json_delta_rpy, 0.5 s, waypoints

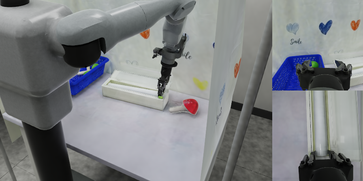R 546 -220 65, -9 11 -99, 99 12 -7, 43. L 418 217 221, 96 -14 -25, -15 -99 0, 89. Camera -493 -652 840, 73 40 -56, 48 -88 0

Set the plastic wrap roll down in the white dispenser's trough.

{"right": {"position": {"x": 0.1, "y": -0.2, "z": -0.2}, "rotation": {"roll": -0.1, "pitch": 0.0, "yaw": -0.2}, "grip": 0.63}}
